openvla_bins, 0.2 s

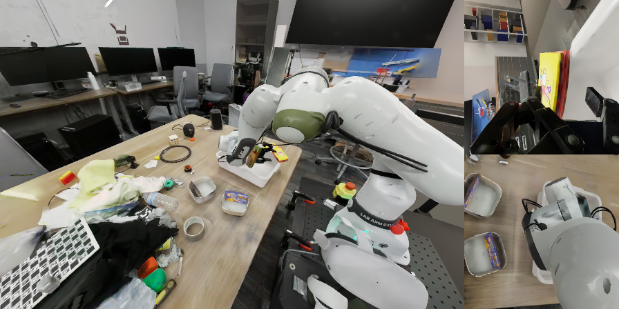R 248 8 930, 92 22 33, -36 81 46, 58. Camera 657, 3 -81 -59

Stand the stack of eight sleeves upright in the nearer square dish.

128 129 129 128 128 129 179
